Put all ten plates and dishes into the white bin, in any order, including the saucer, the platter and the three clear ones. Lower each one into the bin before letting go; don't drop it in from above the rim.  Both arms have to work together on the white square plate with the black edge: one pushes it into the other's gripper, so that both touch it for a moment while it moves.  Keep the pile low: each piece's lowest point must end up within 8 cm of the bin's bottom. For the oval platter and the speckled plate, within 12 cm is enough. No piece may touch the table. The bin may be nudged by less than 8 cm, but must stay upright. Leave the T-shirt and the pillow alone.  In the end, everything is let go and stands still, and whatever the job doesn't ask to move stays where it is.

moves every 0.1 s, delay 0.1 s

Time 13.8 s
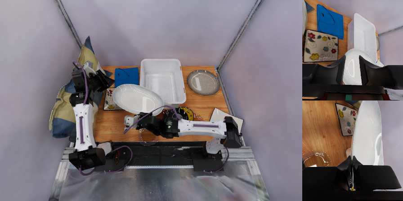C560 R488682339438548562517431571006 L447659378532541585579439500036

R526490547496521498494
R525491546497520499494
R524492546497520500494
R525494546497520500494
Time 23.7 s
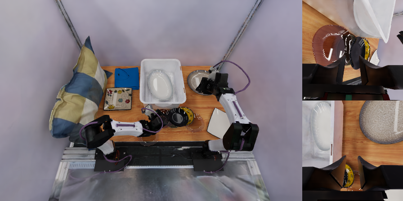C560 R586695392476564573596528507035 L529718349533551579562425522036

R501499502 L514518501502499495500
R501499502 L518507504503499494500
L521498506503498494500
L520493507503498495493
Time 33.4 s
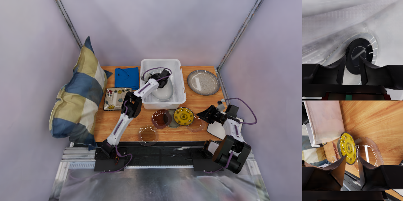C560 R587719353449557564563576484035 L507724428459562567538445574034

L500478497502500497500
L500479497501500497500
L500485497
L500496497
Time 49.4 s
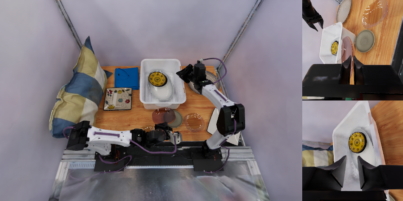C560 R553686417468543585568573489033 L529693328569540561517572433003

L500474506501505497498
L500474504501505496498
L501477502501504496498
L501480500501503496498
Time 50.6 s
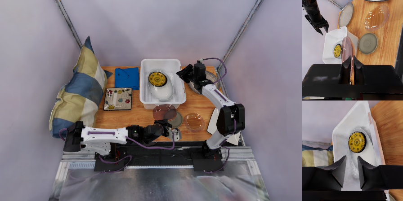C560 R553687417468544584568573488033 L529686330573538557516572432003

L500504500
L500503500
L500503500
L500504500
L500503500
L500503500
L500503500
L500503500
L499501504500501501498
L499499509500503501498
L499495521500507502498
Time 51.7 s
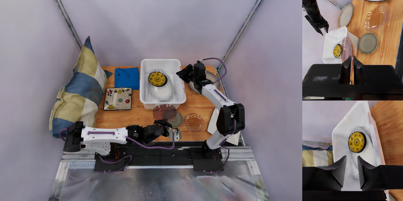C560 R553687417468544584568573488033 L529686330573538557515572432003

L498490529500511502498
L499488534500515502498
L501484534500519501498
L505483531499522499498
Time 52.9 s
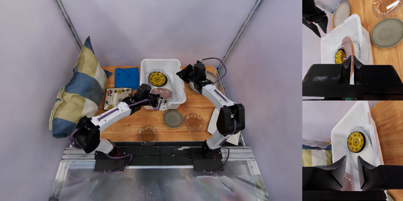C560 R553687416468544584571570490033 L522691369582549530489565425003

R496496446509488475500 L506517523496520501498
R497500445509488474500 L505520521496519501498
R500507447507489472500 L504523520496519501498
R502516447506490471500 L503526517496519501498
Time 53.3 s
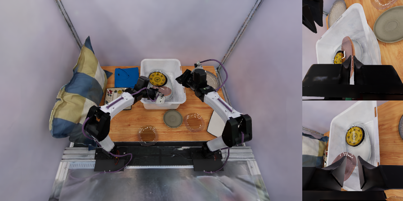C560 R550684402466541585583555507033 L522698380584552518478562424003

R502520447505490471500 L502528516495518501498
R503522447505490471500 L502531513495518502498
R504522448506490471500 L502533511494518502498
R505523449506490470500 L502535507494517502498
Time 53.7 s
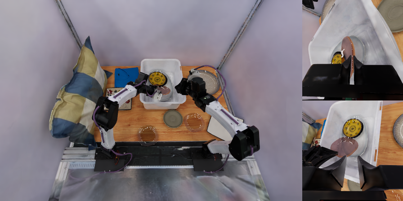C560 R548685387465542584592534521033 L521708390583556507467559426003

R506525450506490470500 L502537503494517501498
R506527452506491470500 L502533498493515501514
R507529453506492470500 L504528495492513501505
R508531453506492470500 L505521493489509503511
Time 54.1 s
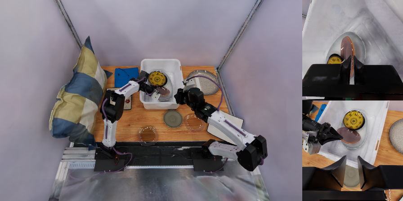C560 R545688373463542583593509536033 L521719396581559497456556430008

R510532455506492469500 L506517491487506503500
R512533457506493469500 L506514490486504504521
R512534459507493469500 L506513489486503504515
R513536460507494469500 L505512488487503504517
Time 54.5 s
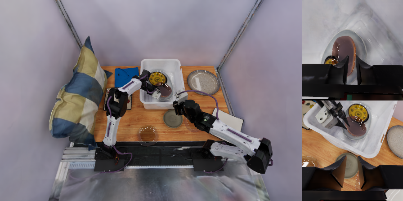C560 R543694359462544582586484548033 L522723399578562491451551429023

R514536462508494469500 L504512486487503504507
R515536465508495469500 L501503483489502503505
R516535467509495469500 L498495480491502502500
R517535470509495469500 L496488478492502501500
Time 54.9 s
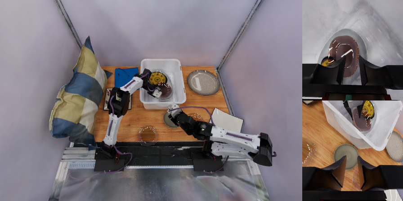C560 R540701346462546580573461557033 L522725399577563487450546427034

R518537472510495469500 L496482478493502501500
R519539476510495468500 L497481479494502500500
R520538479511494468500 L499480482495502499500
R519536483512494469500 L501480484496502499500
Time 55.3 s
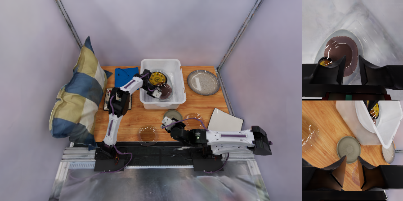C560 R538710335463549579554442561033 L521726397575564485449543426034

R519533487512494470500 L501482485497502499500
R520524494510496477500 L501483486497502499500
R520520498510496478500 L502482487497502498500
R519518500510496480500 L502483488497501498500
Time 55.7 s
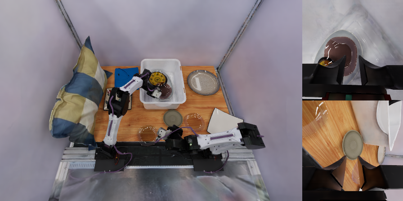C560 R538718330467551579534428561033 L521725396575564484448542425034

R517517500510496481500 L502487491498501498500
R516518501509495481500 L502493494
R515514503509496484500 L502499496
R514512504509496485500 L502504497
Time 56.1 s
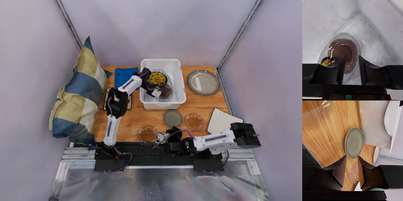C560 R539723329470553579519422559033 L520720395576563484449543426034

R514509504508497488500 L502504498
R514508505508497489500 L501505499
R514507506508497489500 L501505499
R514507506508498489500 L501505499
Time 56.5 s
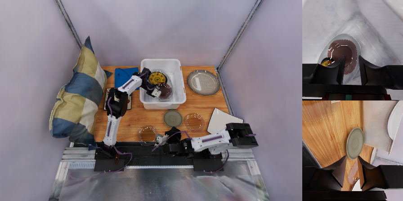C560 R539726329470553580510419557033 L521719394576562483449542425034

R515507506507498489500 L500505499
R515506506507499490500 L500505499
R516504506507499491500 L500505499
R516504505506500492500 L500505499
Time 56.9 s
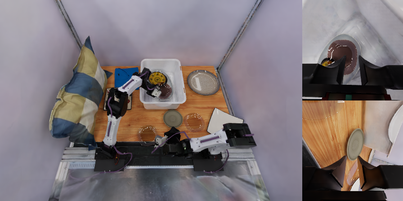C560 R539727329470553580504417556033 L521719394576562483449542425034

R516503505506501493500 L500505499
R516503504506501494500 L499505500
R516503504506501494500 L499505500
R516502504505501495500 L499505500
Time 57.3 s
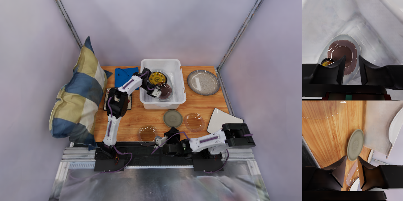C560 R539728329470552580502417555033 L521720394576562483448542425034

R515501504505502495500 L499504500
R509499503503501497500 L499504501
R505498502 L500502501
R504500501 L500502501
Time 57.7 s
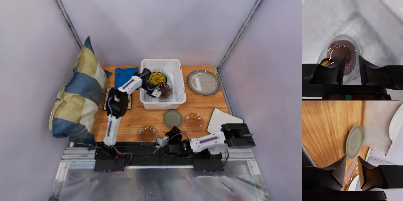C560 R542728331473550582500414552033 L521720393576562482448542425034

R503500500 L500502501
L500502501
L500502501
L499502501
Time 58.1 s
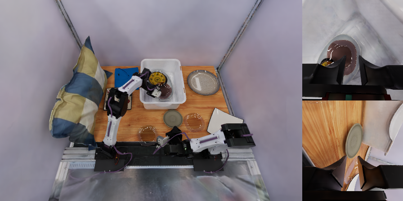C560 R543728331474550583498414551033 L521720394576562482448542425034

L499502501
hold
hold
hold
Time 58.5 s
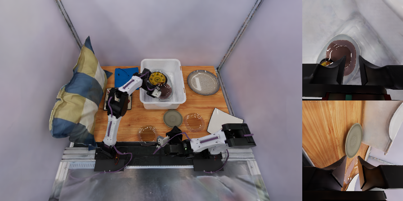C560 R543728331474550583498414551033 L521721394576562482448541425034

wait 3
R496513504 L499495499
R494526508500500500500 L498490497501498500500
R494529511 L494479493502497500500
R494526513 L490468488504495500500
R490514516500499505500 L485453485507494500500
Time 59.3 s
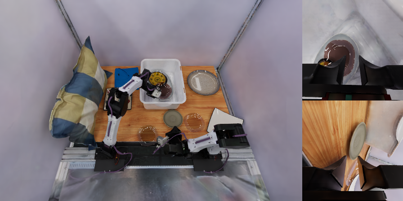C560 R544734333477550584495414550033 L520722392576563481449539423034

R486507518499498507500 L483440486511493499500
R488506517499498505492 L480438488513492498500
R489504514498497504492 L477446486512491499500
R489504507498496503468 L474457483511490500500
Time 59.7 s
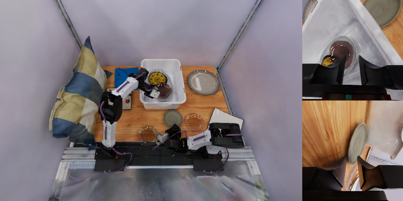C560 R544736339477548585498413549029 L516709386577562488453544423034

R490504503498496502473 L472463483510490500500
R492504500498497502483 L469466483511489500500
R493505499498498502494 L467467484512489499500
R493501496498498503494 L465471483513488499500
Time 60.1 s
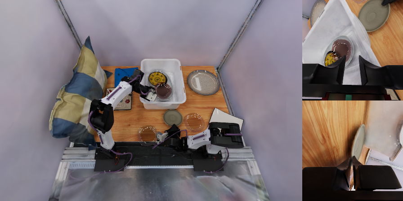C560 R543735340476548584498413549006 L509699377579562498460549422034

R493497493498498503494 L464475481513489499500
R492486486498498502494 L464480480513488499500
R492475481498498503494 L464484479513488499500
R491466477498499503494 L465490479513488500500
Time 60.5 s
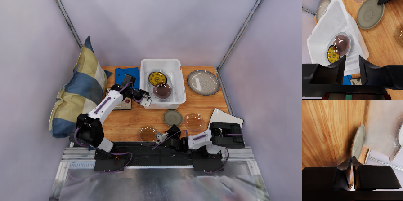C560 R543734338475548584496413549006 L500694368579560508466555423034

R493462477499500503495 L466493479513488500500
R498461480500502500495 L467497479512488500500
R503458483502503499495 L467501478512487501500
R505455486503504499495 L468504479511487501500
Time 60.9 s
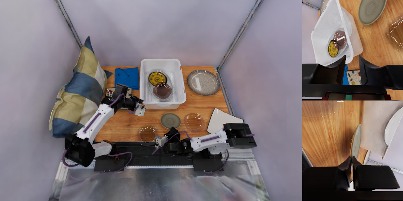C560 R538725330469551580497415553005 L492693358579558520473561425034

R505451489505504499495 L469506480511488501500
R504447493506504500495 L475505487509489501500
R504445496507504500495 L479504493508490502500
R503444501507503500495 L487502501505492502500
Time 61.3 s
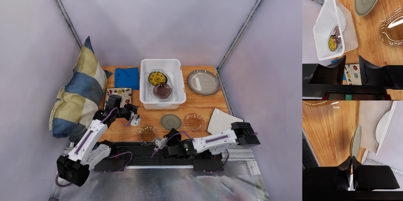C560 R537715325469553579496416555005 L484695349577556530479567428034

R503446504507503500495 L490502505504494502500
R503454506507502500495 L493502507503495502500
R503459509507502500495 L494502507503496502500
R503464511507502500495 L494502507503496502500
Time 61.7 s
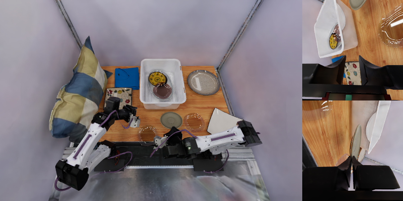C560 R536704324469553579496417555005 L483695348576556533481568429034

R501465512507502501495 L494501507503496502500
R500467512506502501495 L495501506503497501500
R499469511506501502495 L496498505503497501500
R499473509506501501495 L498497504
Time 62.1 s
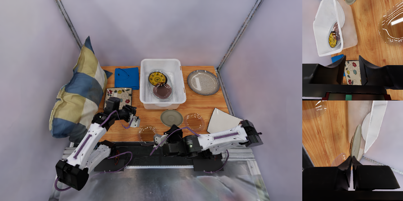C560 R536699326470553579495416554005 L482696349574557535481568429034

R499475509505501502495 L500497502
R498475509505501502495 L501498501
R498474510504501502495 L501499499
R498475509504501503495 L502499499
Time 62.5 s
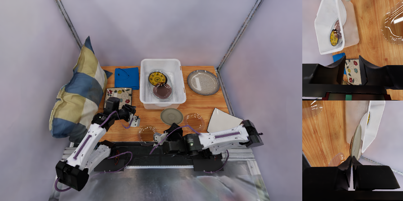C560 R536697327470552580494415553005 L481696350573557538482569430034

R498477507504501503495 L502500498
R498481505503501504495 L501500499
R497483504503501504495 L501500499
R498483504503501504495
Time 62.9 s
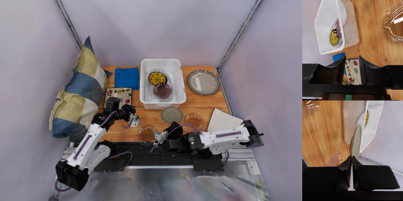C560 R536695328470552580493415552005 L481696350573557538482569430034

R497483504503501504495
R498484503503501504495
R499488503502501503495
R501493503502501501495
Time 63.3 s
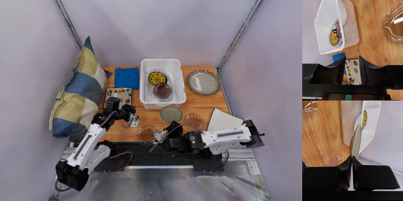C560 R535691329468551580496415552005 L481696350573557538482569430034

R502497502
R501498502
hold
hold
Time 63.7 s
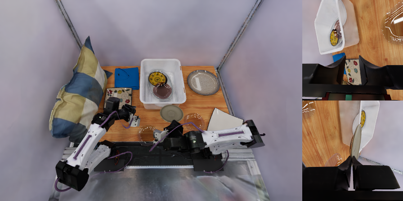C560 R535691329469550581497414551005 L481696350573557538482569430034

hold
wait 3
R500498503
R500494507501500500495
R499489517
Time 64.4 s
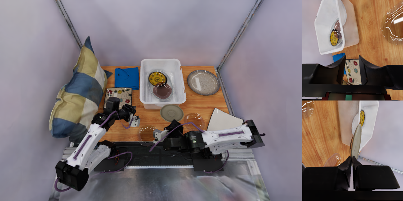C560 R536690330469549582496414550005 L481696350573557537482569430034

R497484526501499500495
R493484534500497502495
R488486537498495503495
R482493537496492503495
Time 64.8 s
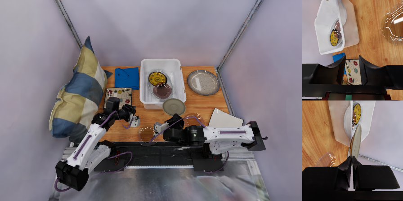C560 R539686341476547585497412547005 L481696350573557537482569430034

R477498537494490503495
R473502538494489504495
R469504539494488504495
R467507539494488505495
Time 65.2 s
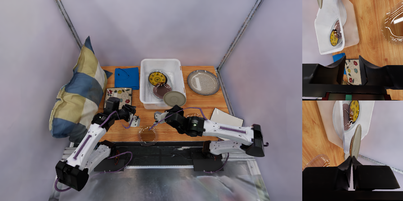C560 R539685353479550584495413550005 L481696350573557537482569430034

R466507539494488506495
R466506539495488508495
R466505540495489508495
R466506541496489509495
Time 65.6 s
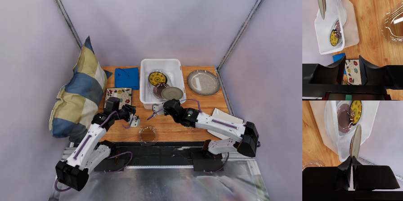C560 R537689367480555581492417555005 L481696350573557537482569430034

R465506541496489509495
R466506541497489509495 L503502498499499501500
R466506541497489509495 L507503496499497502500
R466506542498489509495 L515509490498492505500
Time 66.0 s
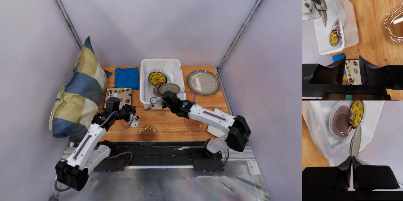C560 R534693378480559578491420559005 L482696349574557537482569430034

R466506543498490510495 L520513488498486508500
R467507543498490510495 L522517487498481510500
R467507543498490510495 L519518491498475510500
R468507542498490510495 L515519495499471509500
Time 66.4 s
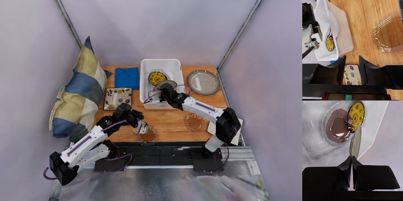C560 R531698391480563575490422562005 L492699340570563534476565428034

R468508542498490509495 L513520496500469509500
R468510542498491509495 L513519494502469507500
R469511541498491509495 L513515492503470504500
R470514540498491509495 L514508490506472500500
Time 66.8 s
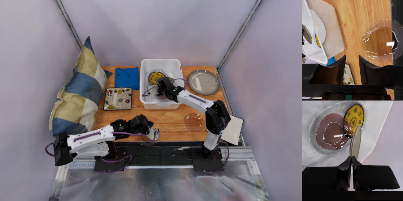C560 R528702404479565573490425565005 L499709332554574541479559422034

R471515539497491508495 L515505489507473498500
R472518537497491508495 L516502486509476496500
R472520536496491507495 L516501483510477494500
R474525530495491507495 L513502480512479493500
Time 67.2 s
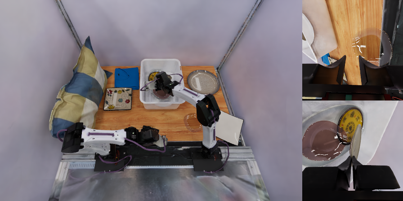C560 R524708416478567571490426567005 L504716324542576551488560421034

R476529527493491506495 L510503479514480492500
R478528520490491507509 L506503478516482493500
R479526514488492507500 L502503478517483493500
R481519509485492508514 L499502479518484493500
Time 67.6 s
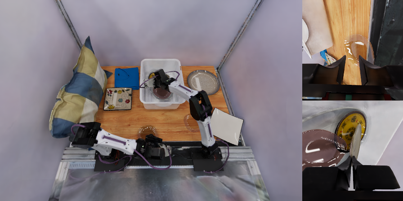C560 R522717425478571567489430571005 L507722313537570561496567425034

R482515504482493508508 L496501479520486493500
R483515501479493507518 L494499483520487493500
R487524497476494506510 L492497486521489494500
R491531491476495505515 L492494493520491494500
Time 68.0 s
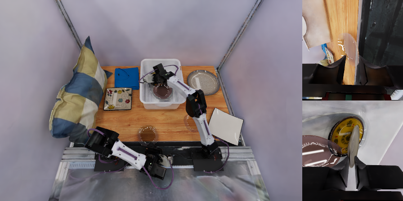C560 R520715432476576561489435576021 L507728302533562572503575434034

R492535484477495504506 L492492497519493495500
R493528478481496504500 L494489503517495496500
R491517477485496505500 L498487506515496496500
R490508479489497506500 L500485507513498497500
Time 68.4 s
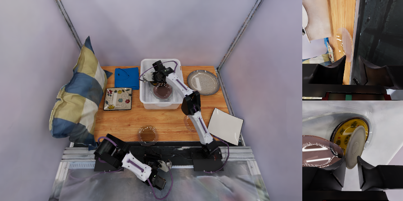C560 R520719432478583551487446583031 L505730298529553579509581442034

R488504484491497508500 L502485508512499498500
R486499486493497509500 L503485507511501499500
R485495486494496509500 L504485507510501500500
R484492487495496510500 L504485507510502500500
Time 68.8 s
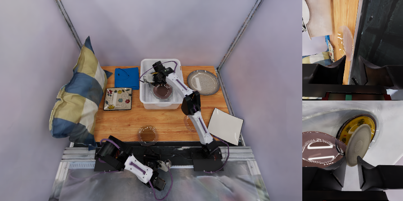C560 R522721429481586547486450586031 L504730298528550582513583445034

R483489486496496510500 L504485506510502501500
R483487486496496510500 L503487506509502501500
R483487486496497510500 L502490505507502501500
R484486487496497510500 L501493504504501500500
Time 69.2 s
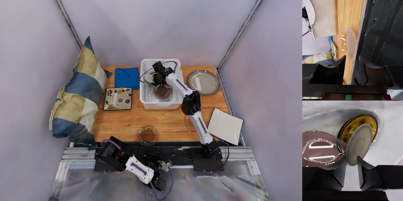C560 R522721429481587546486451586031 L505728299528546584512586450034

R484486488497497510500 L500496502
R484485489497496510500
R484485490498496511500
R484485490498496511500
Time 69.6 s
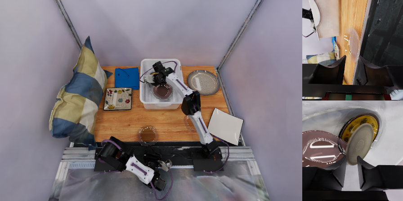C560 R522721428481587545486452587031 L505726300529543586511587453034

R484486491498497510500
R484489495499497509500
R487499497498497507500
R490507497497497504500
